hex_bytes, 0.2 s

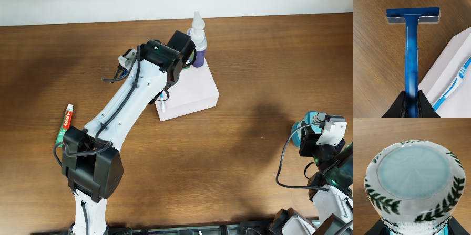R 391 797 281, 3 44 90, 100 1 -4, 41. L -88 730 374, -37 89 29, 59 -1 80, 10. Camera 899, 0 93 36, 100 0 0

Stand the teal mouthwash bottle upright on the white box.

80E7FC7FF7F68017FDFFF66BA187086E57C7A1BFFF
